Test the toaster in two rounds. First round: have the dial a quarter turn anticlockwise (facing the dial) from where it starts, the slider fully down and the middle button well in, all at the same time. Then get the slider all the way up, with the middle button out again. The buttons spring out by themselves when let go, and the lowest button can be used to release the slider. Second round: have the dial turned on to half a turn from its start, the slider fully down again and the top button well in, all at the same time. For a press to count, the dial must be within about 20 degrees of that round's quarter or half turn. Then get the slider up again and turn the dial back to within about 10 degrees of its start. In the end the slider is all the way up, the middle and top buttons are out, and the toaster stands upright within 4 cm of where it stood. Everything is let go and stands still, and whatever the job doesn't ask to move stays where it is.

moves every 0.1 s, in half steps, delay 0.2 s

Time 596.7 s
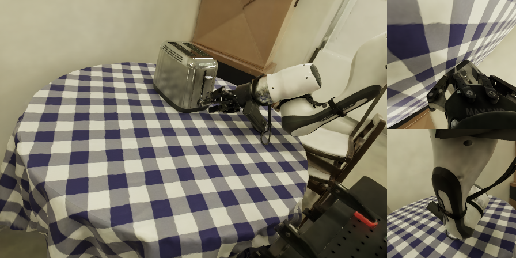C534 R533601423427562527433438460048e633499354

R505494498
R503498499
hold
hold
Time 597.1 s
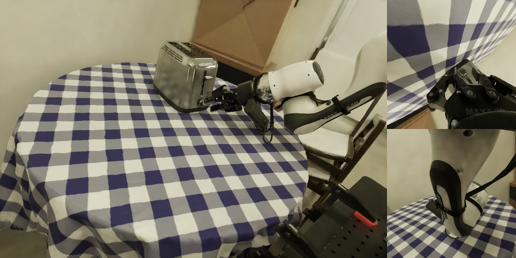C534 R534599423428563528431439461048e635497354

hold
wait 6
R499500502506498496500
R502498501510498491500
R500496500515496480500
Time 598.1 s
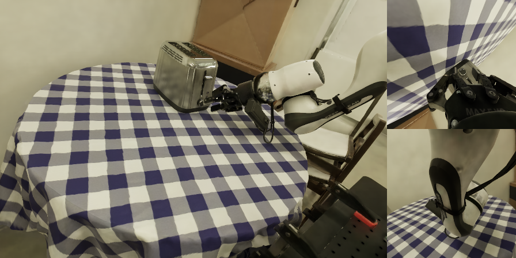C534 R534599422428564528431439461048e635497354

R501492496523494472500
R503488492528492463500
R504486489532490458500
R507484486532490456500
